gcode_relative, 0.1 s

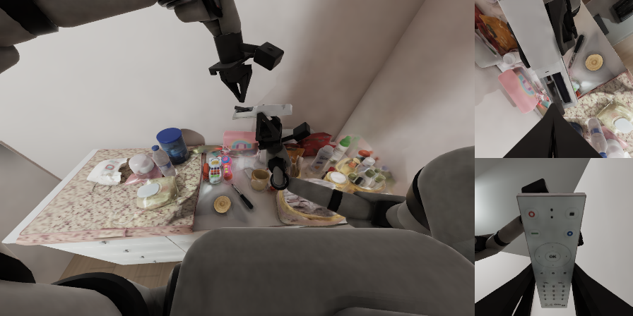R 419 -8 417, 5 43 90, 97 -25 7, 37. L 439 50 448, 4 -23 -97, -81 57 -17, 0. Base. Camera 65 60 604, 70 0 -72, 0 -100 1

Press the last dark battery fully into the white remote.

T1 G91 G1 X0.0 Y0.0 Z0.0 A0.0 B0.0 C0.0 S0.0
T2 G91 G1 X2.6 Y9.3 Z-4.2 A-0.2 B0.5 C0.0 S0.0
